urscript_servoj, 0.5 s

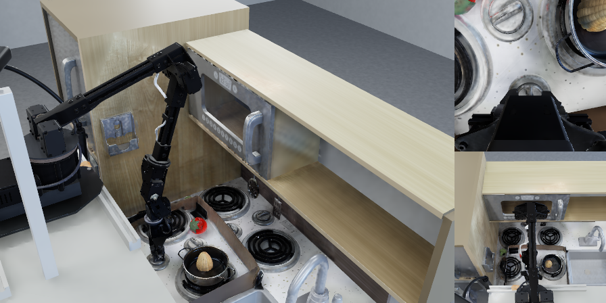R joints 2 73 35 0 -20 16, 172 -1 29, -1 -3 -100, -27 -96 3, 24. Camera -126 -764 810, 45 71 -54, 85 -53 0
servoj([0.0274, 1.2725, 0.6164, -0.0043, -0.3449, 0.2856])
rq_move(146)

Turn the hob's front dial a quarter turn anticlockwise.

servoj([0.0303, 1.2928, 0.6168, 0.0034, -0.3583, 0.2665])
rq_move(255)
